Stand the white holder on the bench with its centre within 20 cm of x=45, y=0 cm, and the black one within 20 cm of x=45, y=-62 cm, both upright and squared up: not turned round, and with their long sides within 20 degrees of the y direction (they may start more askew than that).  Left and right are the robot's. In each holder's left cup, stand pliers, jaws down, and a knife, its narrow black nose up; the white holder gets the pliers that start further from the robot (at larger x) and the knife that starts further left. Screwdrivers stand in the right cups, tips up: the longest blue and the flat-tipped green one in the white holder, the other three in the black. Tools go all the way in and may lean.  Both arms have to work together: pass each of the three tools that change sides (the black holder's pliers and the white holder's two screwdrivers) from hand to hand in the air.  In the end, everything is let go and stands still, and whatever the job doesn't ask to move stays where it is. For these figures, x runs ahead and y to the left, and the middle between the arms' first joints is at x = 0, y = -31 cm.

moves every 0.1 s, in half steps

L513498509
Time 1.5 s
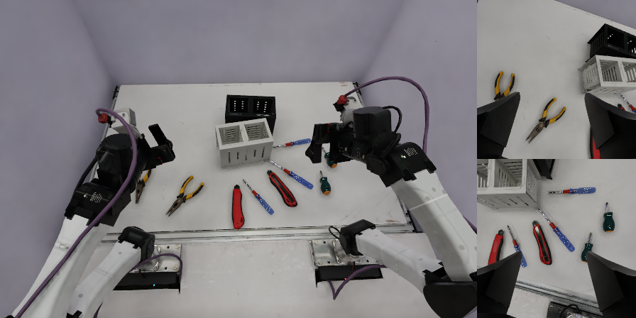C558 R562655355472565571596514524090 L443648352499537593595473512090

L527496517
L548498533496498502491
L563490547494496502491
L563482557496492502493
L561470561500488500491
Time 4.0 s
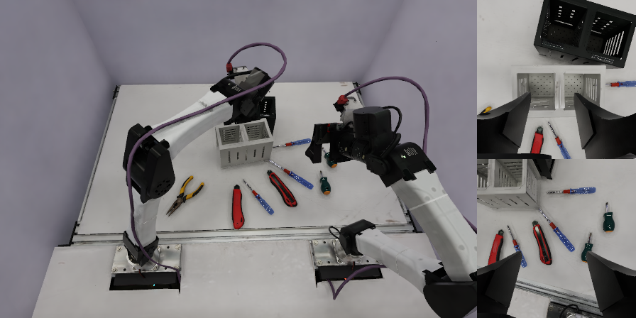C558 R562655355472565571596514524090 L503663392490571569598495519059

L514530495482500509500
L512526495484500507500
L512524497488500507500
L510520497490500505500
L508516496492498504500
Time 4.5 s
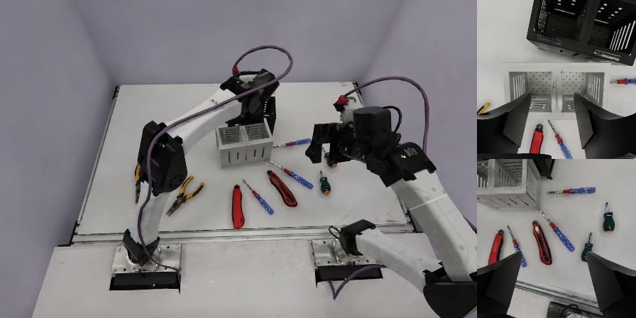C558 R562655355472565571596514524090 L505669392488576563598500519059

L506512496494498502500
L504510498
L504514496
L502514496
L502514496
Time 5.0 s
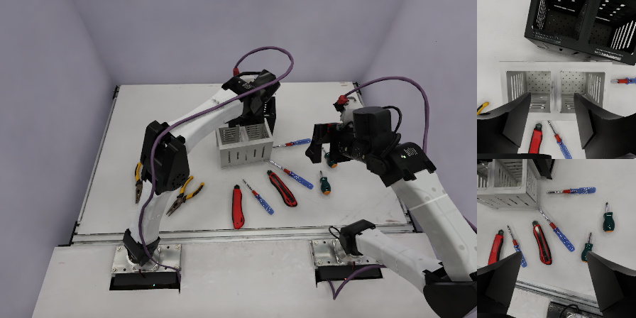C558 R562655355472565571596514524090 L506670393487577562598500520059

L502514496
L502510498
L504508498
L502508498
L502508498
L502508498
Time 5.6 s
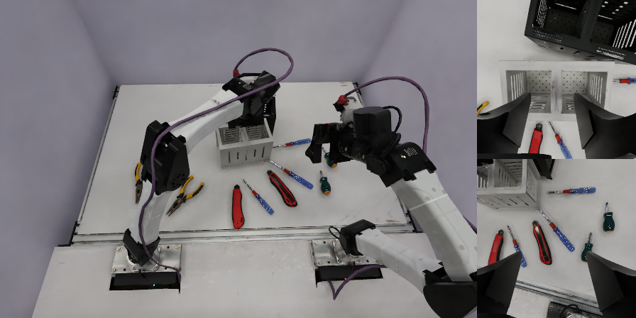C558 R562655355472565571596514524090 L506671392487578562598501520059

L504506500
L504504500
L504502500
L504502500
L504502500
L504502500
L504502500
L504502500
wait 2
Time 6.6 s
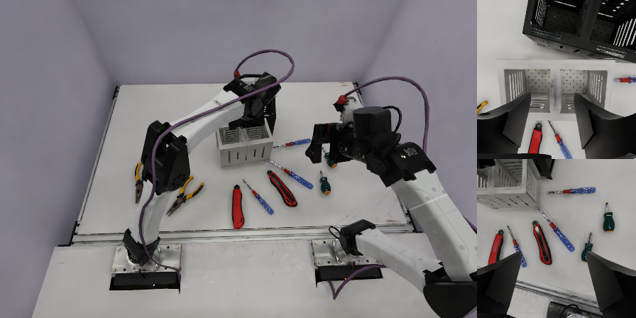C558 R562655355472565571596514524090 L506672392487578561598501520059

hold
hold
L498498502
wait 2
L498496502
L498498502
hold
L500506504502500500493
L500518508502500502493
L501544510500502502490
L501568512500502502494
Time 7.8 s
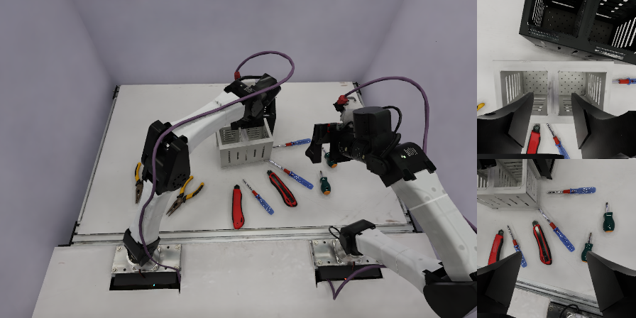C558 R562655355472565571596514524090 L507673392488578562598500520052

L499586510498502502495
L501588512
L501568514
L503550512
L503526512
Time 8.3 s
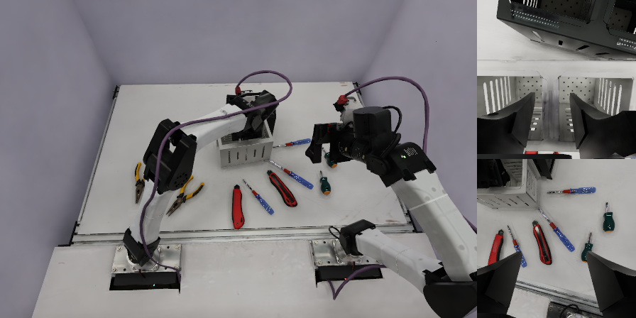C558 R562655355472565571596514524090 L507688392486578561598502520047

L501512510
L496506506502502500460
L494508502500502502460
L492510500498502504465
L492508500498502502482
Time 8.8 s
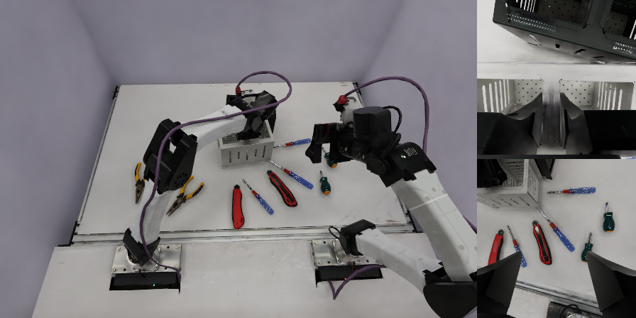C558 R562655355472565571596514524090 L507689393487577562598500520020

L492508500498502502482
L492508500498502502482
L492508500
L492508500
L494508500
L496508498
L496492496
L496474494
L494446492
L491416490
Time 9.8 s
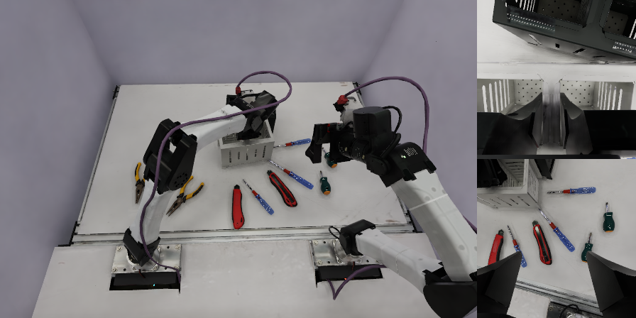C558 R562655355472565571596514524090 L507688393487578561598501519020

L487392491
R494498508 L479370491
R489496517 L472356494510500497490
R485494523 L464354492514500495490
R472484544504502500493 L441364485518504495490
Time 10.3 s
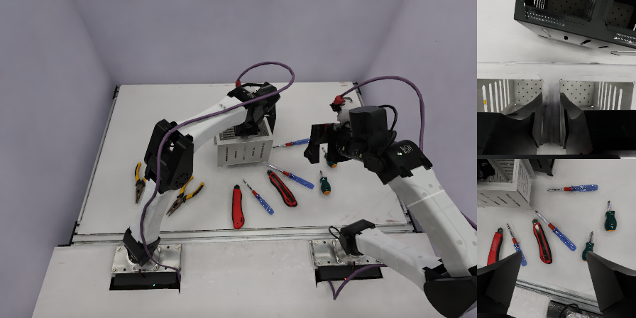C558 R560657356472567568596514525090 L505681389484582556598507518020

R462472564508506502493 L419366482524508493490
R467468560512506501495 L427368490527506488490
R470462566516510503500 L428368500531506488490
R470464574518512503492 L433384518533506486490
R459464588518514501492 L425412516533510486490
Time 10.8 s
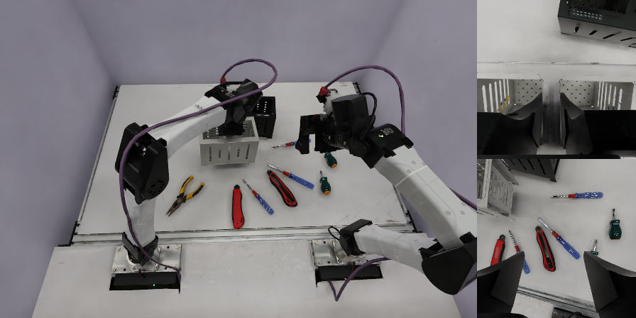C558 R554657364474569567596512525080 L491674384486581558599508514020

R451468599518514501494 L409424515531512488490
R462470582516514501500 L427420520531510488490
R462466582518516503493 L436408540533512486490
R463464586518516503493 L445402555535514484490
R453468597520516503494 L435408562533514482490
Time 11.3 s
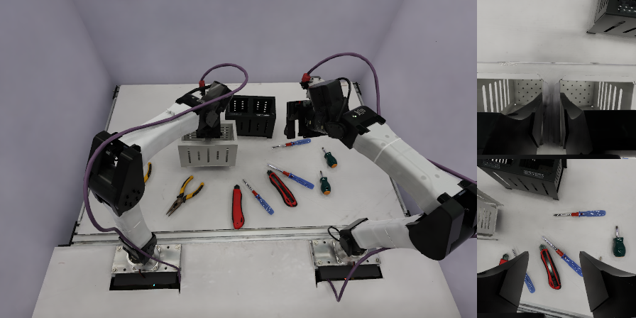C558 R545657377478569569597509521070 L475676384489581558599507509020

R462472580516514501500 L443410553531512486490
R462476580516516501493 L450412565529510488490
R461472582518516501493 L462412576531512488490
R453470597518516501495 L463414592531512488490
R464474578516514503500 L477414585531510488490
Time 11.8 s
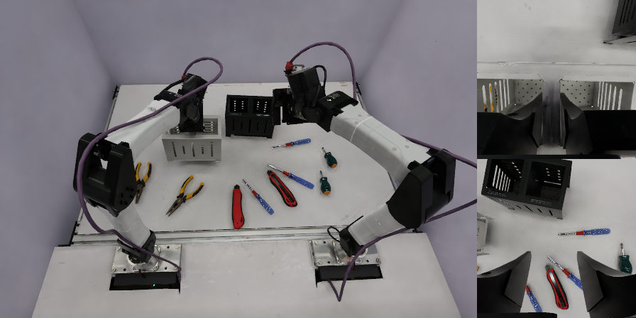C558 R537658390483567572598507517064 L462676390492581558600505506020

R466478578516514501494 L483426599530506490490
R464478578516516501494 L498440608528506490490
R453474591518516501495 L505454618526506491490
R462478576516514501500 L506448602526506491490
R466484572514514499500 L503458586526504491490
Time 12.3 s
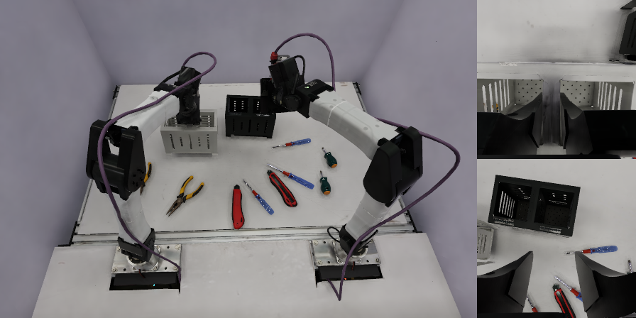C558 R529660402487566574599505514058 L459681401494583555600505505020

R466484576514516499500 L506462574526504491490
R457480591516518499500 L510474574526502491490
R468488568512514499500 L510468570526502491490
R471502562510516495500 L508472564526502491490
R475504559510518495500 L505472556526502493490
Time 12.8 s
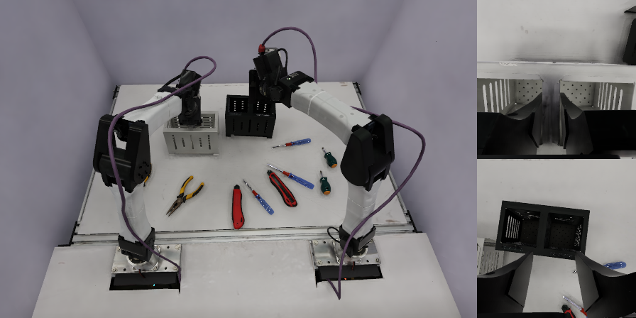C558 R521661415491562578600503509058 L460687405496583555600503504020

R472498568512520495500 L503484546522500495490
R479502553510518495500 L502486540520500495490
R490514537506518494500 L500492532516500497490
R499514526506516494500 L497498526512500497490
R499510524508516496500 L495502522510500497490
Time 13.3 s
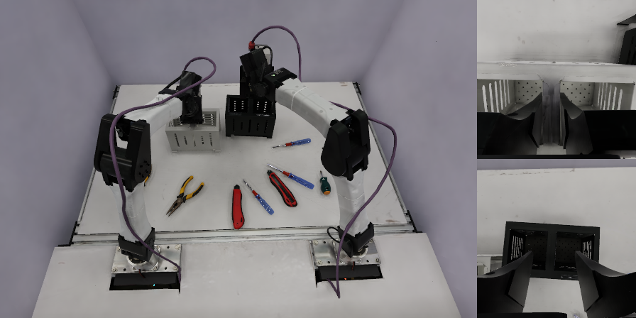C558 R515665423497560580600501503058 L461688408498580560600500503020

R501510522508514496500 L495506518508500500490
R499504522508512498500 L495508514506500500490
R499496522510512499500 L493510512
R499492520510510501500 L493512510
R501492518510510501500 L493516510
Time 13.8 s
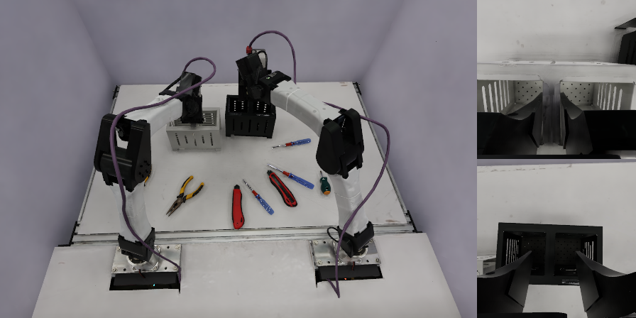C558 R515670425501561579600498501058 L461688410498579562600500503020

R499494516510508501500 L492520508
R499496516510508501500 L492520506
R499496514510508501500 L492522504
R501498512508508502500 L492522502
R503500510506508500500 L490522501
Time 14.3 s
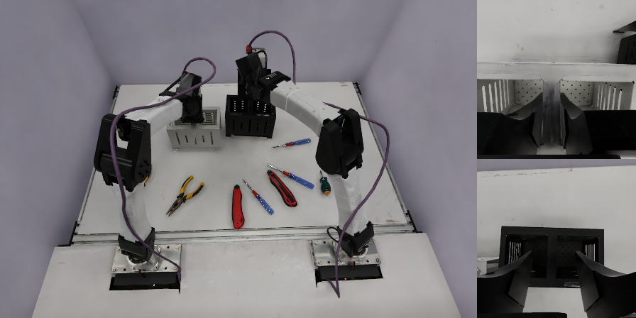C558 R514669426501559581600499500058 L462688410498577563600500503020

R505502510506508500500 L490522501
R505502510506508500500 L492522500
R504502508506508500500 L492522500
R504502508506508500500 L492522498
R504502508504508498500 L490522499
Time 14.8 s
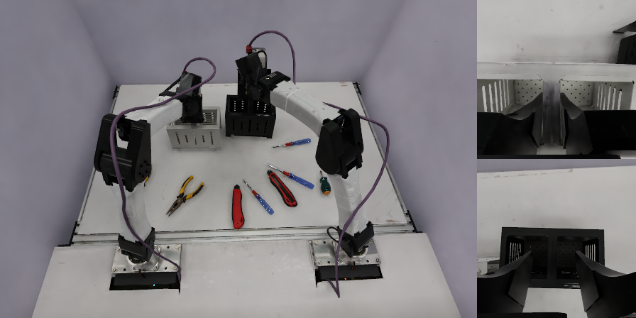C558 R514669426501559581600499500058 L462688411498577563600500503020

R504502508504506498500 L492522498
R504502508504506498500 L490522499
R504500508504506498500 L490522499
R504498508506506500500 L492522498
R504498508506506500500 L490522499
R504498508506506500500 L490522499
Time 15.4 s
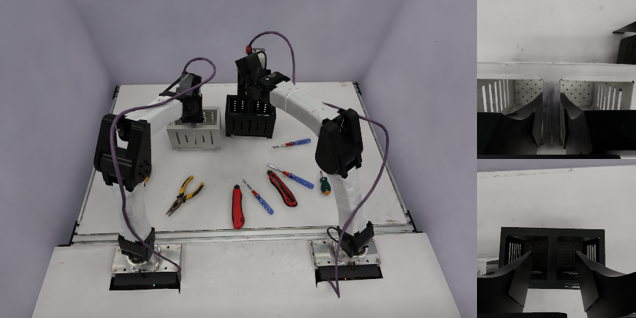C558 R514669426501559581600499500058 L462688411498577564600500503020

R504498506506506500500 L492522498
R506498506504506498500 L492522498
R506498506504506498500 L490522499
R504496506504506500500 L490522499
R504496504504506500500 L490522499
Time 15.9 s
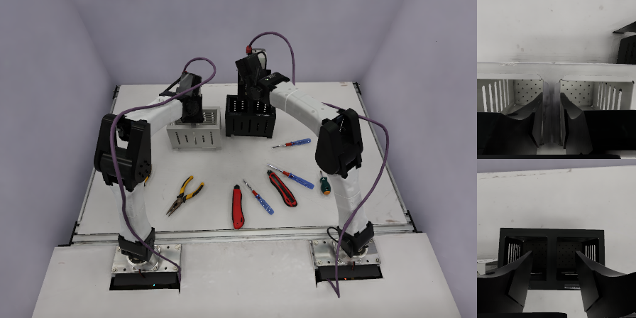C558 R515670426502559581600499499058 L462688411498577564600500503020

R504496504504506500500 L492522498
R504496504504504500500 L492522498
R504496504 L492522498
R502496504 L490522499
R502496504 L490522499
R502496504 L490522499
R500506508504504500494 L492522498496500500528
R499516512504504500494 L492522498496500500528
R497542518504504500491 L492522498496500500526
R495570522502504498494 L492512500
R497590518502504498495 L492492500
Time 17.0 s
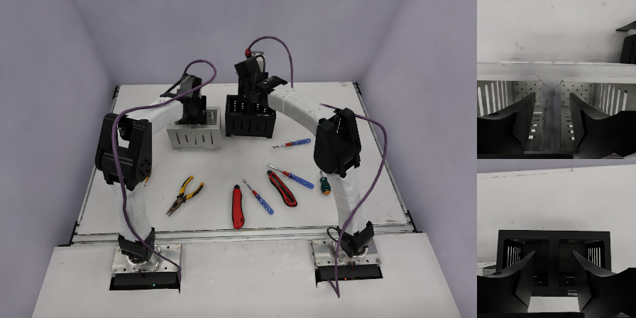C558 R514675428502558581600499499048 L461691410498578563600500503046

R499596516 L492480498
R503570512 L494450496
R501538516508504502500 L496420494
R499510518508504504500 L496412494
R501498516508504504500 L498392496
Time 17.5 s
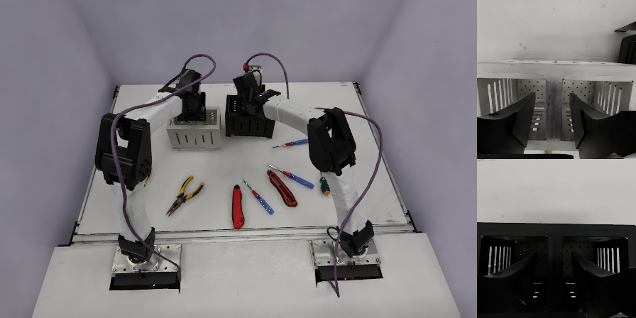C558 R513687428502559581600499498047 L461686411497579561600501503046

R505502512506504500500 L495382490
R505504510 L495386488
R506506508502504498460 L497390490506500498500
R508508506502504498460 L495404484506500498500
R508506506502504498464 L495422486
